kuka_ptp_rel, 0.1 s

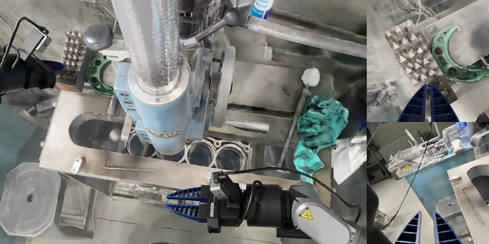R joints -26 -71 26 -138 49 -40 49, 206 22 154, -10 98 -20, 93 2 -38, 16. L joints 63 127 54 -80 -36 -40 -46, 522 393 98, 56 -30 -77, -47 -88 0, 5. Camera 164 -10 878, 31 5 -95, 16 -99 0

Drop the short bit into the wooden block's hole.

R: GRIP(16.0)
L: PTP_REL {A1 0.28, A2 0.15, A3 0.04, A4 0.01, A5 0.20, A6 0.28, A7 0.19}
L: GRIP(0.0)
